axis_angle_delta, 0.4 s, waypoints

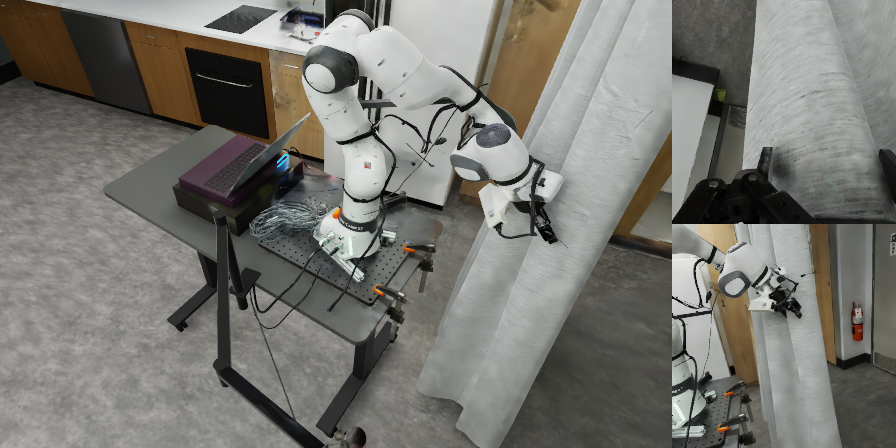R 75 -498 313, 31 -52 -79, 86 51 0, 76. Camera -857 -468 1075, 60 39 -70, 55 -84 0

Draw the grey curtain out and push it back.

position: -7.5 -1.0 0.0; rotation: 0.76 0.18 0.62 0.5; gripper: 6.6
